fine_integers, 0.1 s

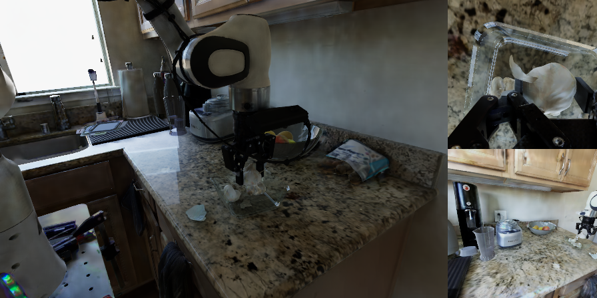R 471 -69 94, -1 0 -100, -100 1 1, 59. Camera 123 -492 386, 51 78 -37, 82 -56 -5
47066,-6852,9438,22019,-22321,-32,5916

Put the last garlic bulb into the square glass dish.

47163,-6900,7472,21989,-22356,-31,1957
